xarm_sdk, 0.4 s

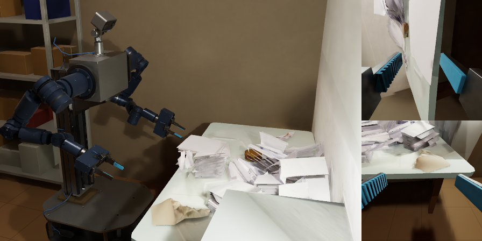R 381 -422 120, 93 1 -37, 1 -100 -2, 92. L 434 246 62, 93 -6 -35, -35 -1 -94, 51. Base. Camera 1183 -1747 915, -33 88 -34, 94 35 0
right.set_servo_cartesian([380.6, -421.9, 120.1, -177.4, -68.4, -1.9])
right.set_gripper_position(846)
left.set_servo_cartesian([433.9, 245.8, 62.1, -110.5, -1.5, -93.0])
left.set_gripper_position(472)
base.move(0.0, 0.0, 0.0)

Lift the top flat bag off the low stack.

right.set_servo_cartesian([380.6, -421.8, 120.2, -177.6, -68.3, -1.8])
left.set_servo_cartesian([432.6, 241.3, 36.8, -102.3, -0.4, -93.7])
left.set_gripper_position(323)
base.move(-0.2, 0.0, 0.0)
